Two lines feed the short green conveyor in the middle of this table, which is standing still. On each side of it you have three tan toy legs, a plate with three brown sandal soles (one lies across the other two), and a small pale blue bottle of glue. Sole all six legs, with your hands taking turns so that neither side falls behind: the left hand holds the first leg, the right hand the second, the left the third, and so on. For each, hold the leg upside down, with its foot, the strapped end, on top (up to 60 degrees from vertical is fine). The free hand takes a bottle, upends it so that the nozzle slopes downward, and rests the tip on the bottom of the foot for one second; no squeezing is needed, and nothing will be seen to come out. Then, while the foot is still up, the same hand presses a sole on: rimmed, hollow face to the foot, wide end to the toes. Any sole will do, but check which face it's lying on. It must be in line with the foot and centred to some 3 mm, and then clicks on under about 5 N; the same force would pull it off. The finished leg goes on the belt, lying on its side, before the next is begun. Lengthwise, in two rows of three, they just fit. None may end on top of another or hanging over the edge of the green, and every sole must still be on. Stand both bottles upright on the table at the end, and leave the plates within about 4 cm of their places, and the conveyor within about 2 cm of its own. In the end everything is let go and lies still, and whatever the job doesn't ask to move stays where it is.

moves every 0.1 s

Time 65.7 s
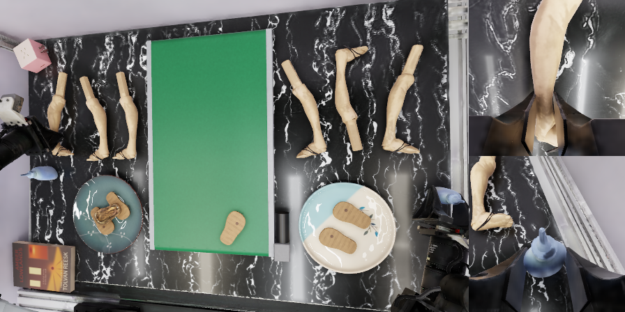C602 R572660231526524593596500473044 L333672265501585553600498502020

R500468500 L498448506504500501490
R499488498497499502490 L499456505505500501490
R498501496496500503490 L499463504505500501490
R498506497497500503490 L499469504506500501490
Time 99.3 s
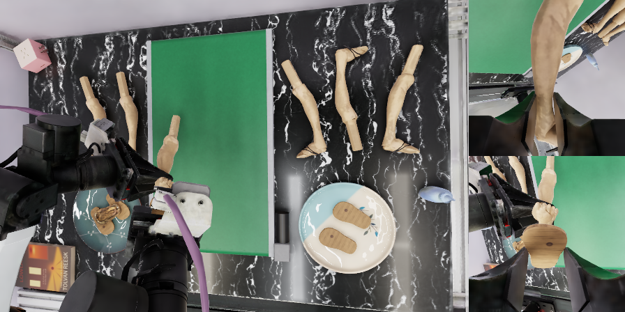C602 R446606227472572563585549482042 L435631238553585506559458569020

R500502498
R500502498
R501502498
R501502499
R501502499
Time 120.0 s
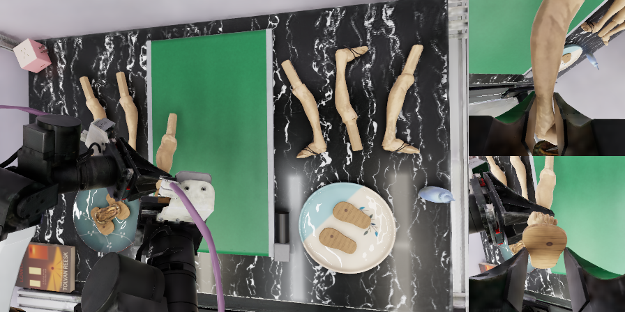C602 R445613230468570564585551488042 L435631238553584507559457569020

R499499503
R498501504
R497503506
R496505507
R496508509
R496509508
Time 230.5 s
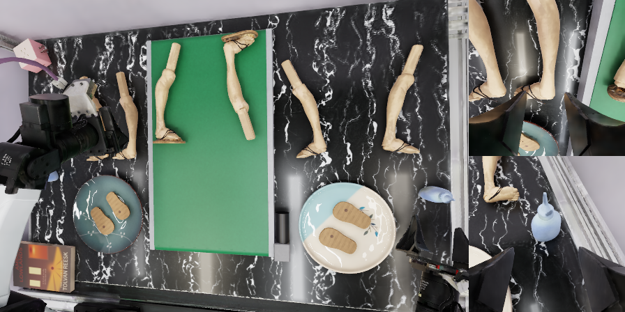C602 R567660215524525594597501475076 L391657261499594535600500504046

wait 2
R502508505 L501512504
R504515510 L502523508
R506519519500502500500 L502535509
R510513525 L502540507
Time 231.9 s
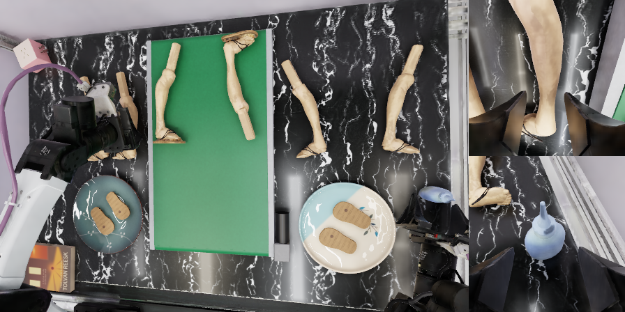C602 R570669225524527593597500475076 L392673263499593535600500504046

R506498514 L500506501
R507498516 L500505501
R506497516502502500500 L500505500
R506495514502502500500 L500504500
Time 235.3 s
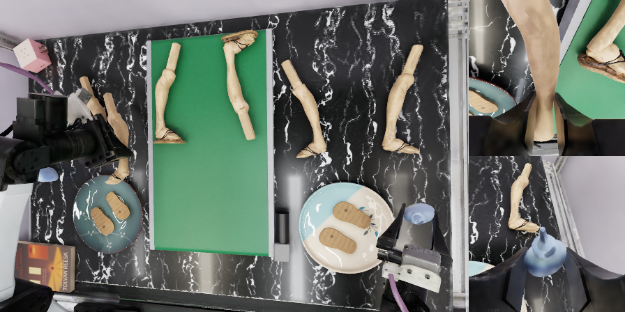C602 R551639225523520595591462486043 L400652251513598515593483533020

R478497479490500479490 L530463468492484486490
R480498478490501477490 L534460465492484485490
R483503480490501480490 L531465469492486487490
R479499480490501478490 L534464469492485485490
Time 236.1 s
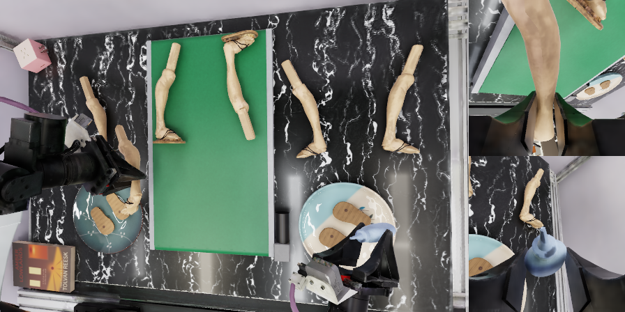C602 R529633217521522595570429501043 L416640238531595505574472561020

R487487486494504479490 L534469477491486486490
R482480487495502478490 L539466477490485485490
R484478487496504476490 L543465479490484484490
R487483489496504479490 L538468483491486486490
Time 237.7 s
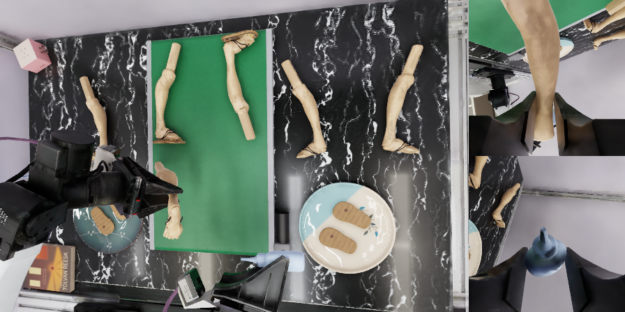C602 R492617209524520595506402519043 L441629231554584499540475588020

R479484493495501475490 L506481494501500495490
R481485493494502473490 L505485495501500497490
R484485494495502476490 L503492497
R479484494495501475490 L502498499
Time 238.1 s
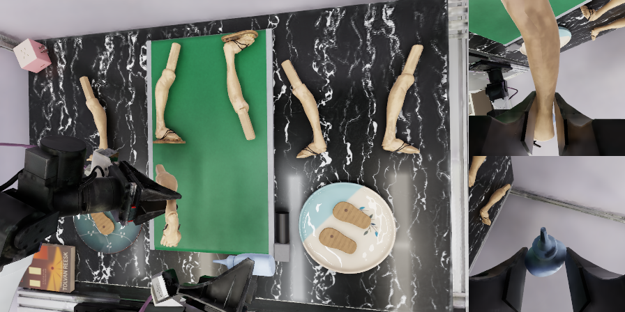C602 R480613209524521595485404525043 L443624229558582500539472588020

R481483493495501473490
R485484494497501477490 L499502502
R481483495496501475490 L499502502
R482483494496501473490 L499502502
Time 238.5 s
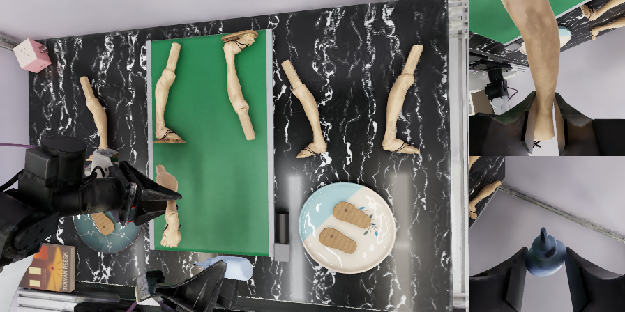C602 R471610208525522594470409529043 L443624229558582500539472588020

R485482496497501476490 L499501502
R485483495497500476490 L499501502
R491484494497500477490 L499502501
R489481496498500478490 L499504500
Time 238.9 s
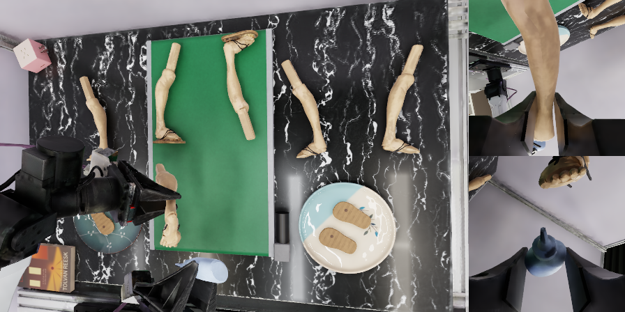C602 R461607208526523594454418534043 L443623229558581501539471587020

R491483496499500480490 L499505500
R495485496500501482490 L499505500
R498485497501501484490 L499505501
R499485497502501486490 L499505501
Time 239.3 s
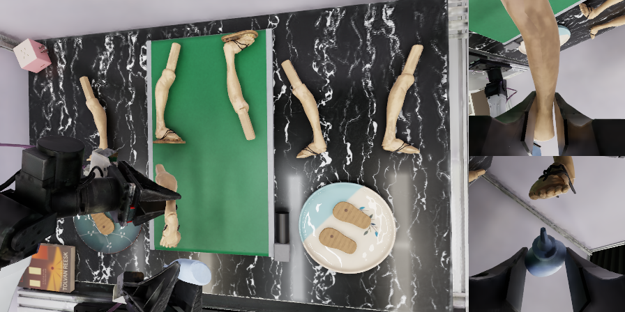C602 R457605208528524593446424536043 L443623229558581501539471588020

R500485497502501487490 L499505501
R500485497502500488490 L499505501
R498485498503500489490 L499505501
R499486498503500489490 L499504501
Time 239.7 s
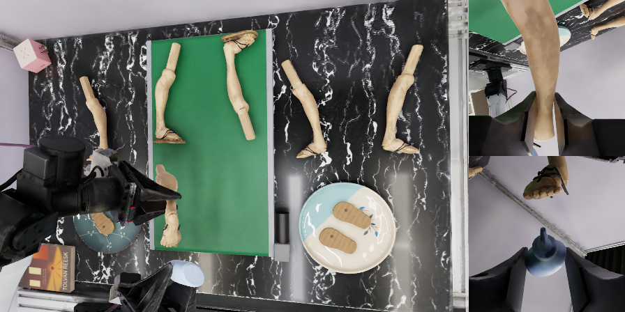C602 R454604207528524593443427536043 L443624229558582500539472588020

R500487498503500490490 L499503501
R503488498503501490490 L499502501
R505489498503501491490
R506488499504501492490
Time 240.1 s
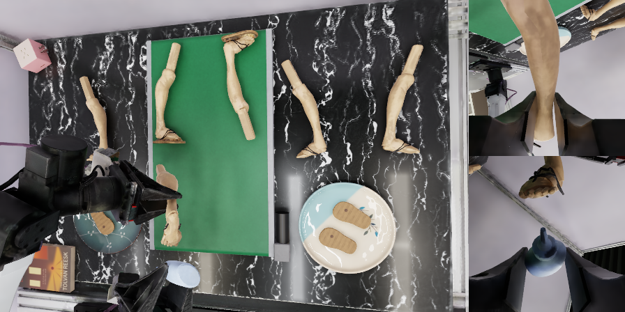C602 R453604207529524593441428537043 L443624229558582500539472588020

R506488499504500492490
R506488499504500493490
R505490499503500493490
R505492499502500494490
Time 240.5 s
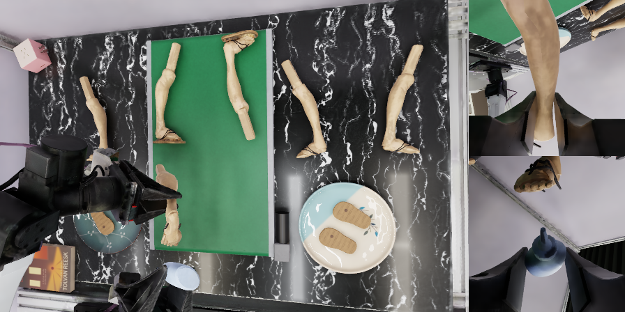C602 R454602207530520593439429535043 L443624229557582500539472588020

R504495499501500496490
R502497499
R502499499
R501500500
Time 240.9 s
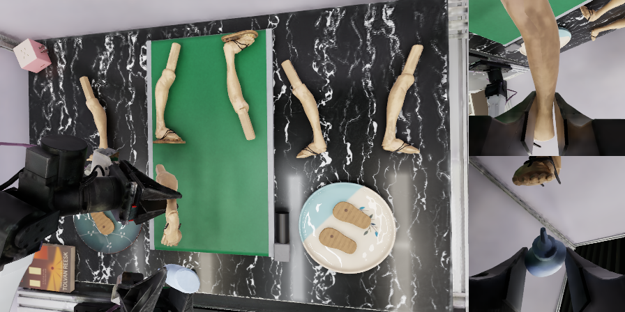C602 R454601207530518593436431534043 L443624229557582500539472588020

hold
hold
R508498509
R516497518
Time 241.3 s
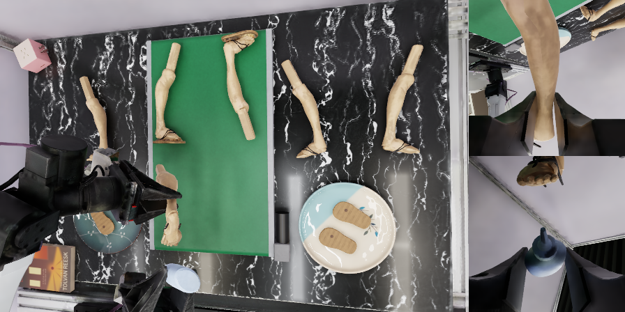C602 R455602207530518594434434534043 L443624229557582500539472588020

R519496526
R516493530501501505490
R507495529501500506490
R495504522500498505490
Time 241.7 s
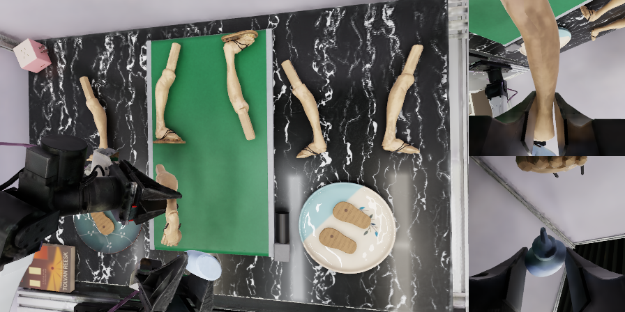C602 R463600214533516593434434535043 L443624229557582500539472588020

R489510518499497505490
R488509512499497506490
R488510511498497506490
R489512510498498506490
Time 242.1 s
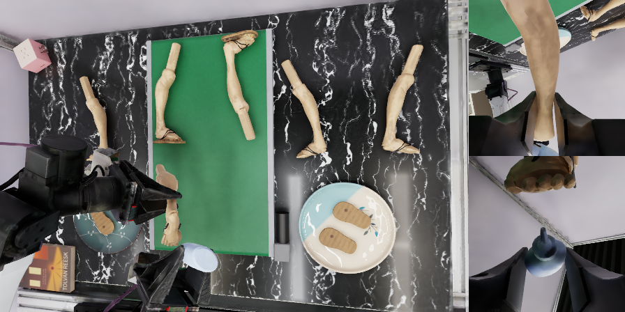C602 R462600216532515593434433534043 L443624229557582500539472588020

R490514510497498505490
R489517511497498504490
R488519512497498504490
R488521513497498503490
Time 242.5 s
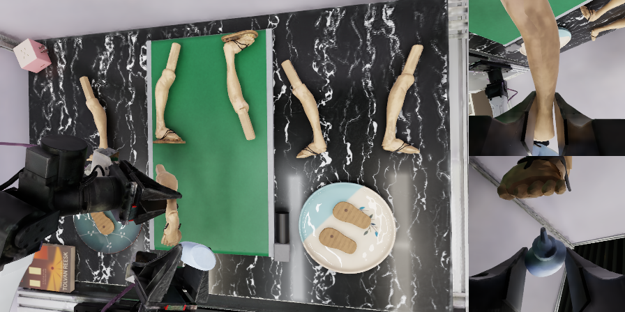C602 R461601216532515594435432533043 L443624229557582500539472588020

R489520512497498503490
R491518510497498503490
R491516509497498503490
R492515509497498503490
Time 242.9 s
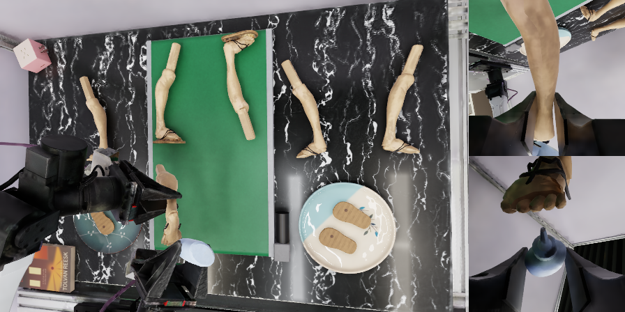C602 R460602217532515594435432533043 L443624229557582500539472588020

R493515509496498503490
R493515509496498503490
R494514507497498503490
R495509505498499502490
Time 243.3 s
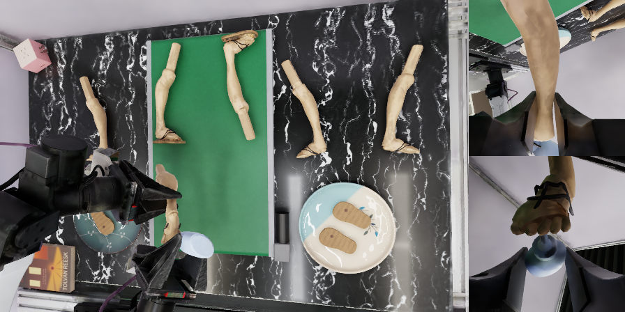C602 R459605218531518594435432534043 L443624229557582500539472588020

R497503502
R498502501
R498501501 L501499499
L502498498
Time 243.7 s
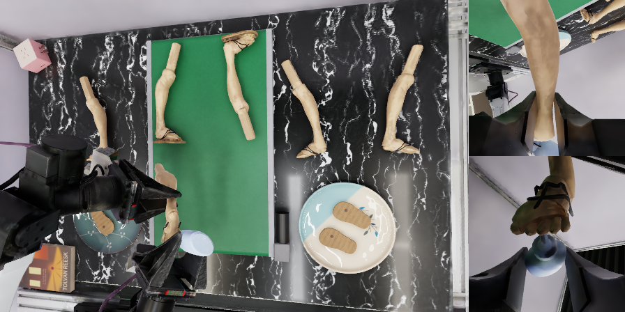C602 R459605219530518594435432534043 L442625230556583501539472588020

L502498498
L502498498
L502498498
L502497498
L502497498
L502497498
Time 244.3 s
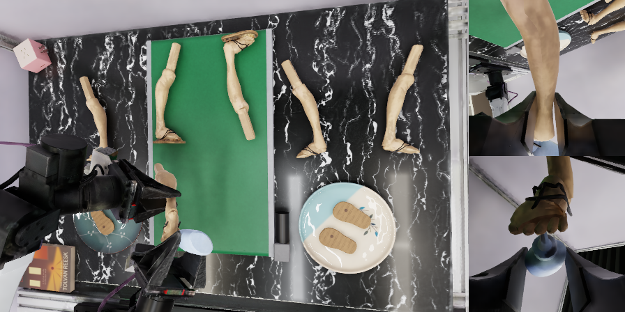C602 R458606219530519594436432534043 L442625230556583501539472588020

L502497498
L502497498
L502497498
L502497498
L502497498
R503495497 L502497498
R505491494 L502498498
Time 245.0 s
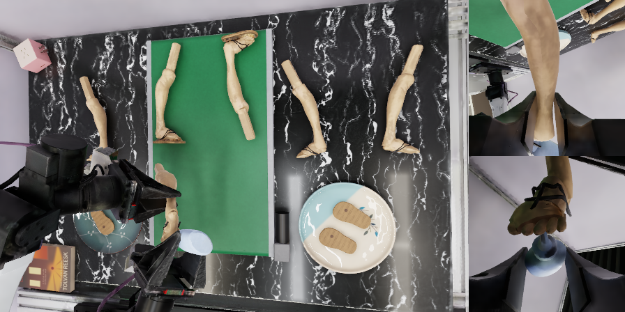C602 R458605219530519594436431534043 L442625230557582501539472588020

R503487482501500501490 L502498498
R501484471501500503490 L501498499
R511486463504502509490
R522491458506504514490 L497502502
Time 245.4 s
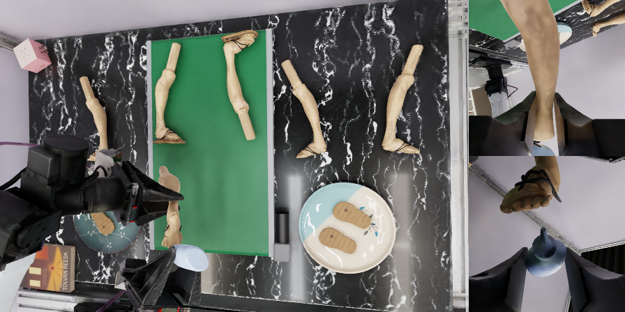C602 R458603213528522594441427534043 L444624228559580499539473588020

R527497469506505510490 L495503503502499503490
R538499480508507513490 L495503503502499503490
R545499488510507517490 L495503503502499503490
R540497491510505515490 L495502503502499503490
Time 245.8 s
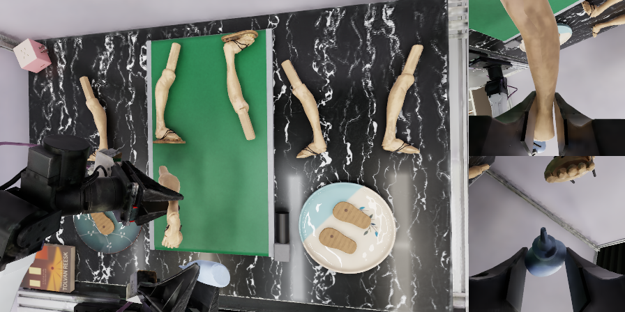C602 R466607207530523592451421536043 L444624229559581499539473588020

R542495495512505519490 L496502503
R541497499513506524490 L497501502
R533500500511505519490 L498500501
R534501502511505521490 L498499501
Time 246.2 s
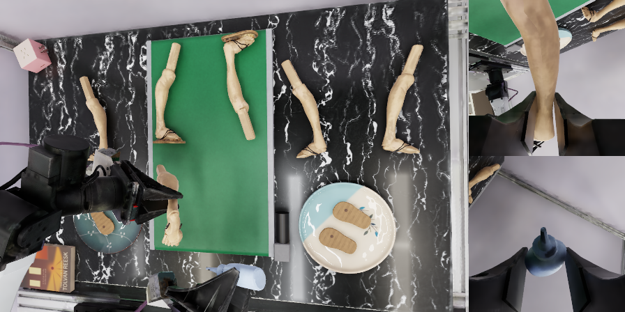C602 R478608206531522592468411532043 L443625229557582500539473588020

R533504503511505523490 L499498501
R529505502509504518490 L499498501
R532504504510504520490 L500498500
R532505505511504522490 L500498500
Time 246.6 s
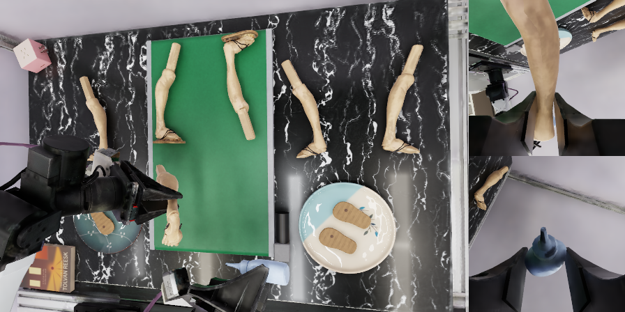C602 R487612207532522592486405527043 L443625229557582500539473588020

R528507503509503518490
R531506505509504520490
R531506506510504522490
R526508504509503518490
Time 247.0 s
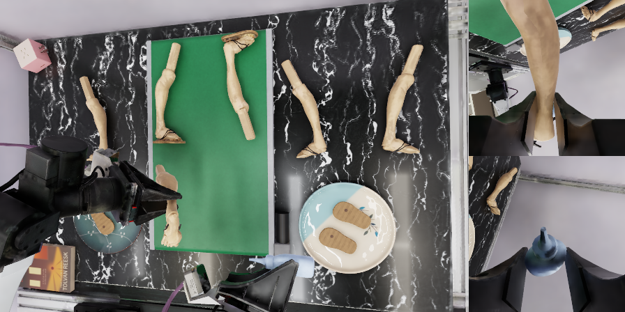C602 R498616209533522592505403522043 L443624229557582500539472588020

R531509505509503520490
R530509507510502522490
R525509506509501519490
R529509507510502520490
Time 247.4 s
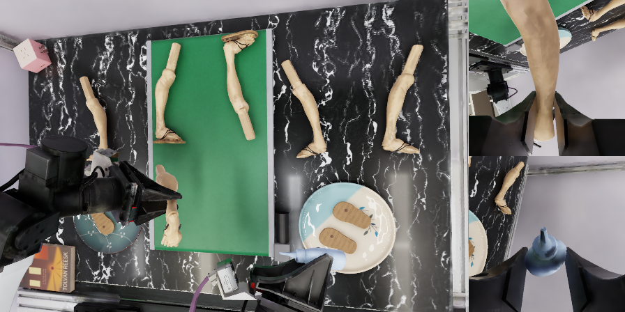C602 R507620210534523591521404516043 L443624229557582500539472588020

R528510508510502522490
R523510507509501519490
R528511508510502521490
R526512509511501523490
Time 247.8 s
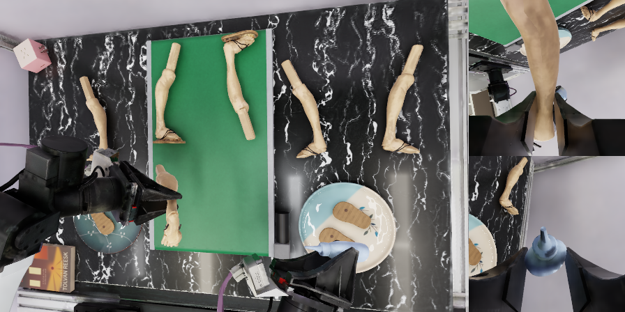C602 R518624213534524591539408510043 L443624229557582500539472588020

R522511508510500520490
R526511509511501522490
R524511511512500524490
R520509510511499521490
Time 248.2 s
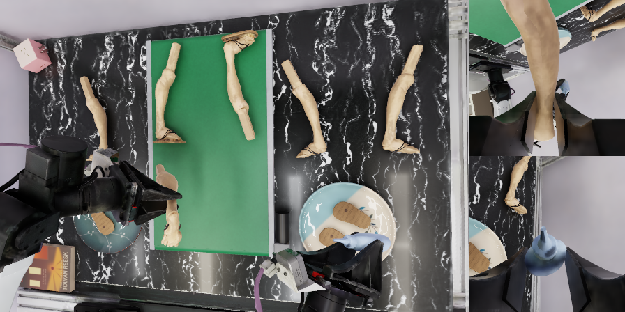C602 R529630215535526590555417503043 L443624229557582501539472588020

R524510511512500522490
R522510513513499523490
R518508512513498520490
R522509512513499521490
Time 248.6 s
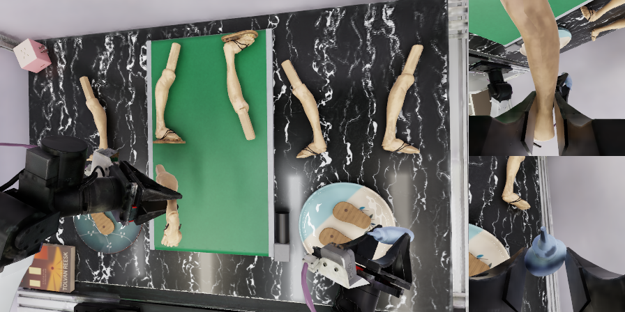C602 R539636216535528589570428495043 L443624229557582501539472588020

R520509515514498522490
R516507515513498519490
R521508515513499520490
R520506516515498520490
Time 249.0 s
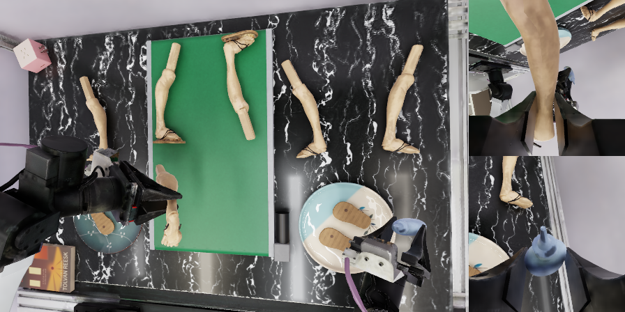C602 R548642219533531589582443489043 L443624229557582501539472588020

R517503515515498518490
R522505514515499518490
R521503516516498519490
R518500516515498516490
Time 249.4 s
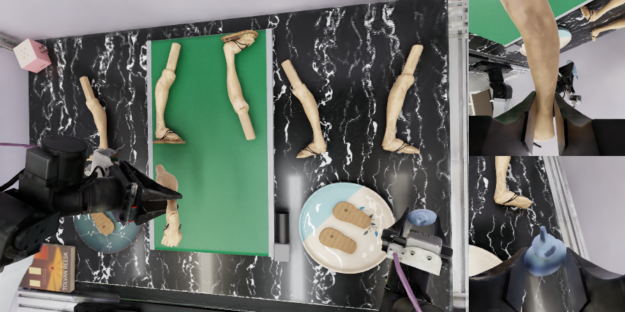C602 R558650221532534589591462482043 L443624229557582501539472588020

R522501515516500516490
R522497519517499516490
R520492520517499514490
R524494520517500513490
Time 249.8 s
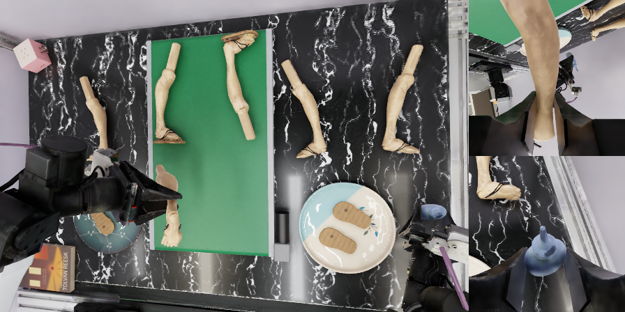C602 R565659222529537588595480477043 L443624229557582500539472588020

R521490522518500511490
R520492522518499509490
R515487517515499505490
R509485515515499501490
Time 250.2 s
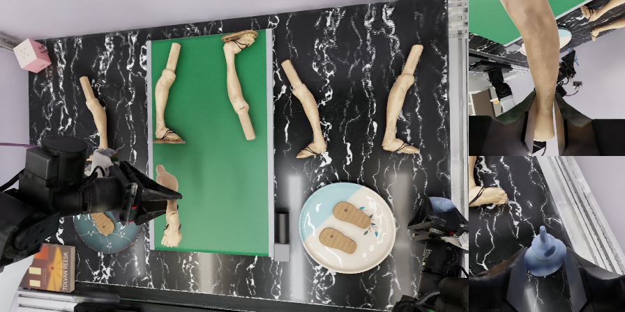C602 R571666225527537589596497472043 L443624229557582500539472588020

R504483514514498498490
R502488513512498497490
R502491510510498497490
R502486509510499496490
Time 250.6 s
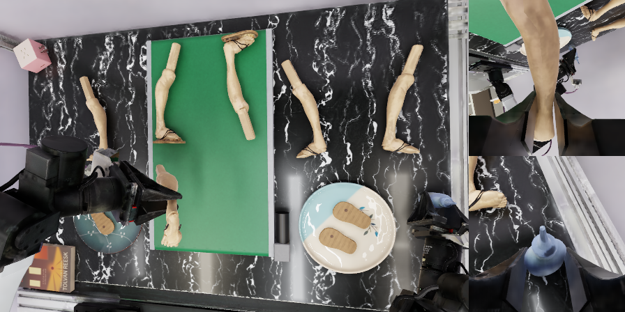C602 R571669227526533591596501472043 L443624229557582500539472588020

R502487507509499496490
R501490506508499496490
R501492505507499496490
R500495504506499497490
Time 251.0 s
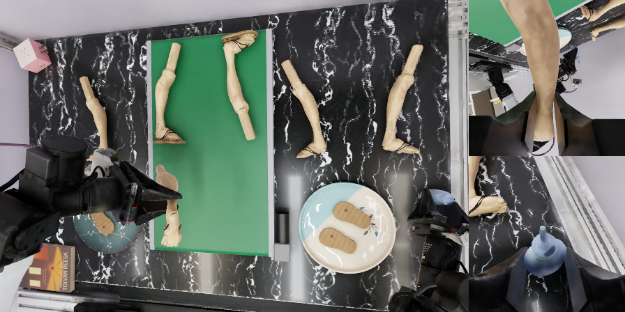C602 R572669228526529592596501472043 L443624229557582500539472588020

R500497502504499497490
R499497501503499498490
R498497500502499498490
R498497499
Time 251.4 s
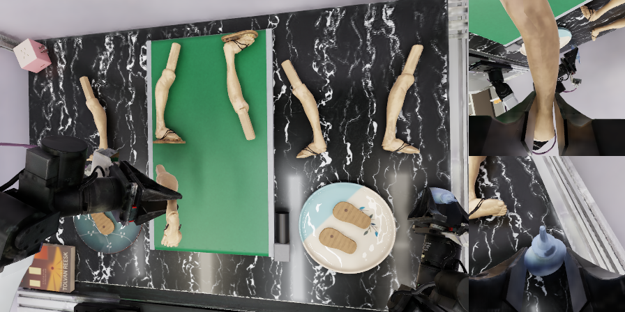C602 R572669229526527592596501472043 L443624229557582500539472588020

R498497499
R498497499
R498497499
R498497499
R499497499
R498497499
R499497499
R500498500
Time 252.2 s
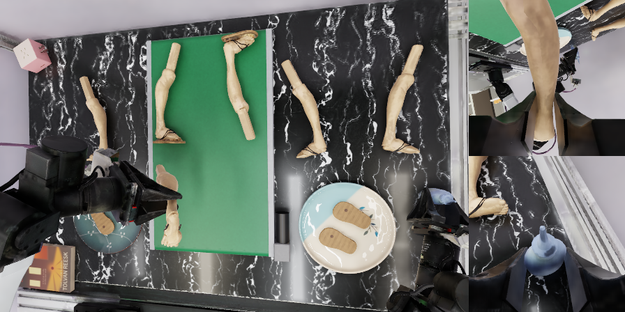C602 R572669228526527593596501473043 L443624229557582500539472588020

R501498500
R501498501
R501498501
R501498501
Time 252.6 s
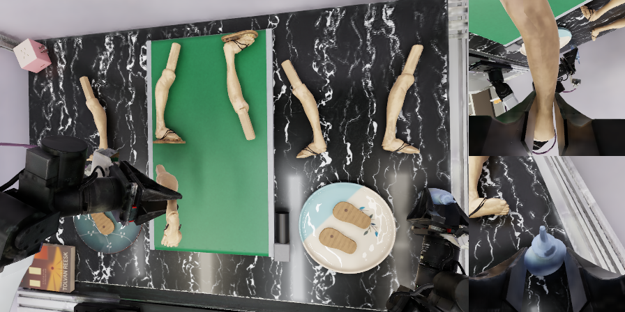C602 R572668229526526593596501473043 L443624229557582500539472588020

hold
hold
hold
R501499500501500500534
R501499500501500500534
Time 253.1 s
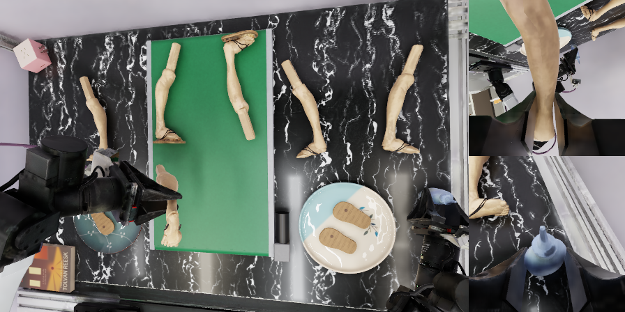C602 R572668229526526593596501473043 L443624229557582500539472588020

R500499500500500500533
hold
R500502499
R500502499
R500502499
R497497488
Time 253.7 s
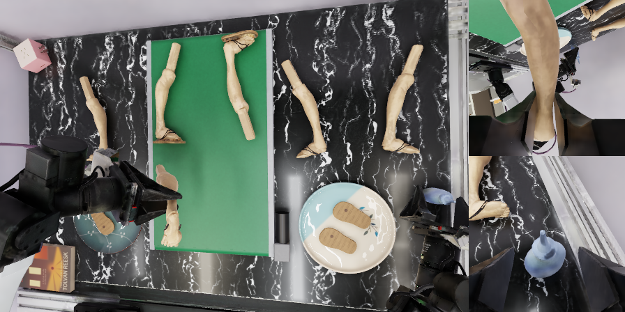C602 R572668229526525593596500473076 L443624229557582500539472588020

R493492478
R490486468498505505500
R488480467497508508500
R488483474495513513500
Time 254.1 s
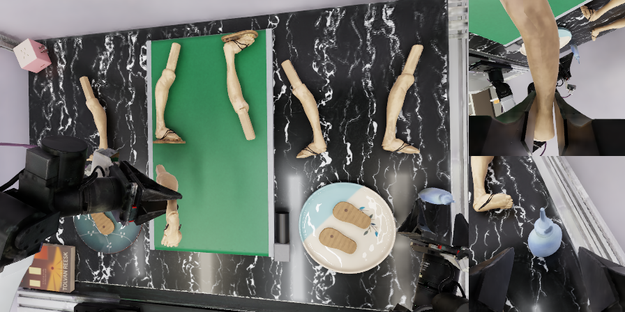C602 R569661221529525592595502470076 L443624229557582500539472588020

R488494477491518518500
R486508480488521523500
R482517481485523526500
R484515483485524526482
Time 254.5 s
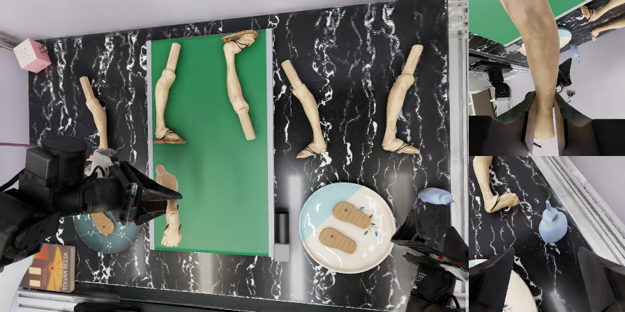C602 R564658216536537586589515457074 L443624229557582500539472588020

R487509486486526525482
R488504488487527523486
R487505488487527523500
R486506487487527522500
